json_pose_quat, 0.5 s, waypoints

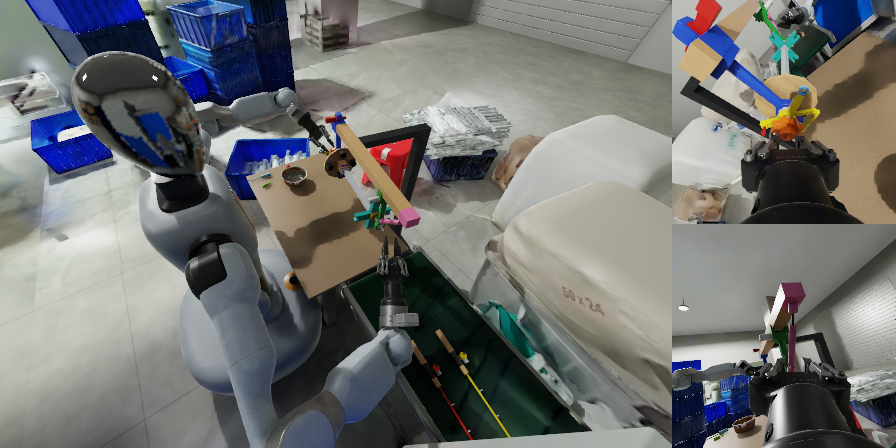R 452 -245 668, 47 80 37, 88 -40 -26, 28. L 556 309 620, 33 -79 -52, -75 11 -65, 28. Camera 75 -585 1304, 32 57 -76, 87 -49 0
{"right": {"position": [0.452, -0.245, 0.668], "rotation": [0.507, -0.523, -0.206, -0.653], "gripper": 0.028}, "left": {"position": [0.556, 0.309, 0.620], "rotation": [0.079, 0.456, -0.742, 0.485], "gripper": 0.028}}

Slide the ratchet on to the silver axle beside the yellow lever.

{"right": {"rotation": [0.507, -0.523, -0.206, -0.654]}, "left": {"position": [0.554, 0.302, 0.619], "gripper": 0.000}}
